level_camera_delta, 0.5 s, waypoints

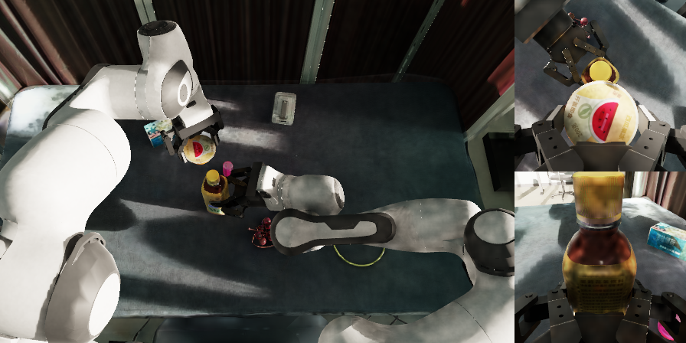R -88 1037 429, -88 43 19, 21 0 98, 54. L -124 886 475, 14 96 -23, -84 -1 -53, 76. Camera 1142, 1 90 43, 100 -1 0

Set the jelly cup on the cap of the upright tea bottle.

R501502499499499498486 L526504461500500500501
